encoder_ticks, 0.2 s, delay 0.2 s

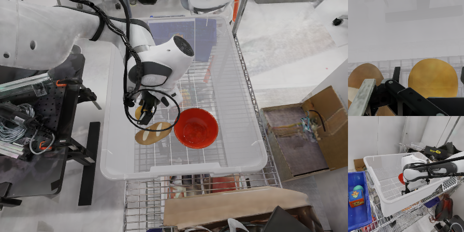R joints -21 65 34 -75 -35 100 21, 596 2 38, -46 -10 -88, 0 99 -12, 84. Camera 719 -352 708, 1 45 -89, 100 -3 0
1804,2785,2430,1199,1645,3189,2284,84

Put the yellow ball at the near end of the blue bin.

1807,2793,2428,1211,1640,3205,2264,29
